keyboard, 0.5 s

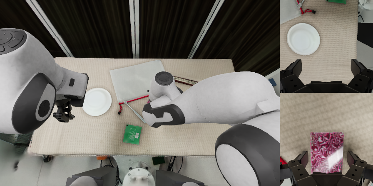R 107 824 273, 0 100 0, -37 0 -93, 70. L -218 523 176, -2 100 1, -6 1 -100, 85. Camera 835, 3 92 39, 100 -3 0

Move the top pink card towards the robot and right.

R> d1 r3 w1 k2 j1 x2
